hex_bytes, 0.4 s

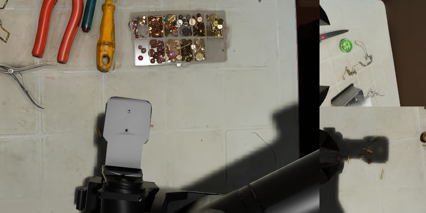R 4 685 -118, -1 100 0, 100 1 -8, 18. L -341 572 161, 21 58 79, 96 2 -27, 94. Camera 727, 9 100 -1, 100 -9 0

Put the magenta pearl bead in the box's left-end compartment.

8027FB7FE800800800CC9800800800800800800000
